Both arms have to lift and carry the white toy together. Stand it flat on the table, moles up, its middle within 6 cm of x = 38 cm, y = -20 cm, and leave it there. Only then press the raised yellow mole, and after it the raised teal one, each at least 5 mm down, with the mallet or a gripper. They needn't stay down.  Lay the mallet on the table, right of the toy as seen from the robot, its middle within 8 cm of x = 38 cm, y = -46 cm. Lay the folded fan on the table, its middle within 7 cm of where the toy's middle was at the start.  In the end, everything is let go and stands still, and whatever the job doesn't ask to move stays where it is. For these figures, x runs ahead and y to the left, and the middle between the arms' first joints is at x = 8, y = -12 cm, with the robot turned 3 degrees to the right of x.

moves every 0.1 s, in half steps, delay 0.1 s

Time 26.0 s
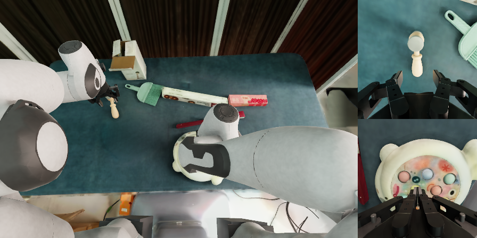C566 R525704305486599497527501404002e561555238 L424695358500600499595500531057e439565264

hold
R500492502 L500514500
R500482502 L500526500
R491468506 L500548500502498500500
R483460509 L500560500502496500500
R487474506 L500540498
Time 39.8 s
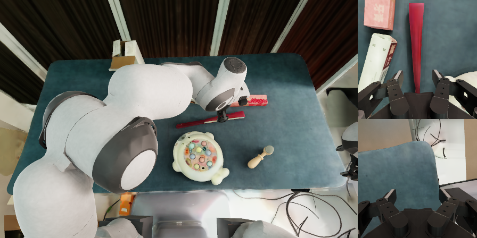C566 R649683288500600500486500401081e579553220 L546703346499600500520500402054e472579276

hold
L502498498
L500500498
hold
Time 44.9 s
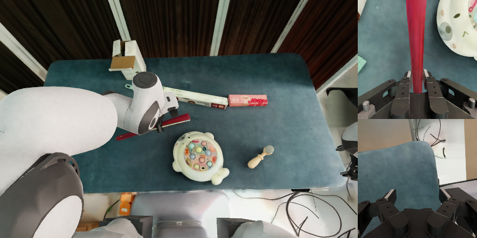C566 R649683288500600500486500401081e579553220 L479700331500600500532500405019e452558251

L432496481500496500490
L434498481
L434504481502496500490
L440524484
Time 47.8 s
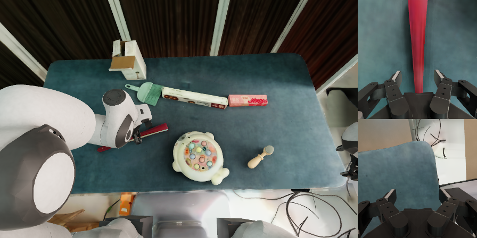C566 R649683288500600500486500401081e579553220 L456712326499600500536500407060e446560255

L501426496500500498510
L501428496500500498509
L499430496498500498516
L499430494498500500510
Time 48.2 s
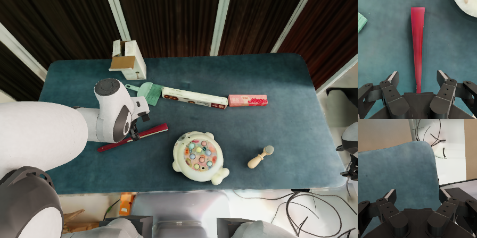C566 R649683288500600500486500401081e579553220 L456697326500600500536501407072e448555241

L501444496500500500512
L503458495
L503482495
L502494498
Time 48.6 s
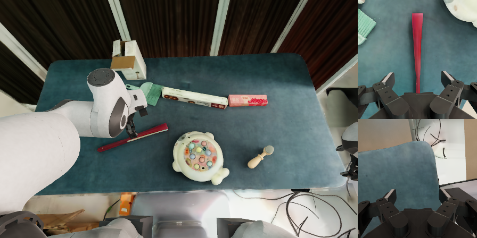C566 R649683288500600500486500401081e579553220 L456687325499600501536501407085e450553232

hold
hold
hold
hold
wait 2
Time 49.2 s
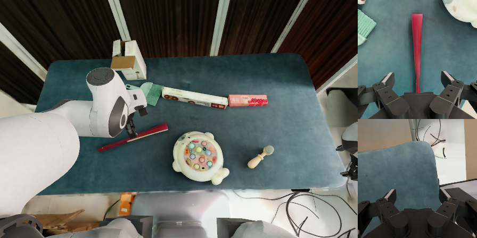C566 R649683288500600500486500401081e579553220 L456686325500600500536501407085e450553231

hold
hold
hold
hold
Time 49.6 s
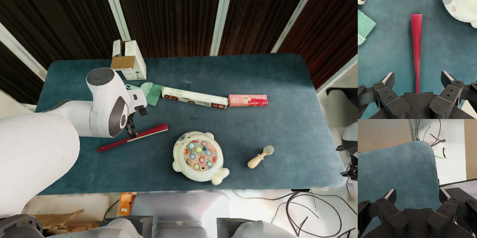C566 R649683288500600500486500401081e579553220 L456686325500600500536500407085e450553231

hold
hold
hold
hold
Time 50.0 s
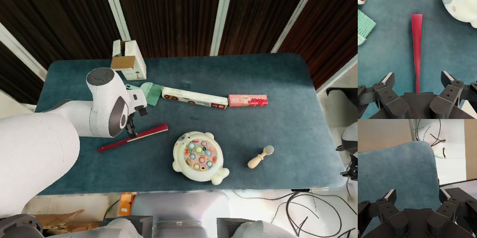C566 R649683288500600500486500401081e579553220 L456686325500600500536500407085e450553231

done
